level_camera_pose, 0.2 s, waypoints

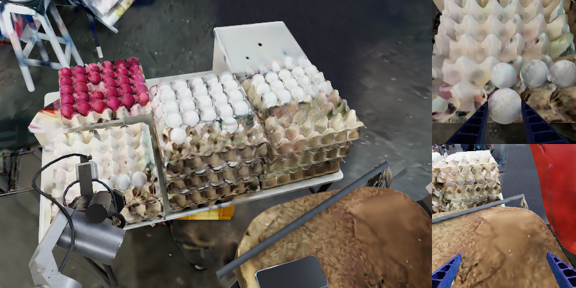R 564 681 141, -14 29 95, 99 3 14, 103. L -247 775 393, -19 71 68, 96 0 26, 41. Camera 953, 5 80 59, 100 -6 0
R641670285486529595599503514103 L438694348481571568596500526041

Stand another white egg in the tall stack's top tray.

L442682349481571568597500526034
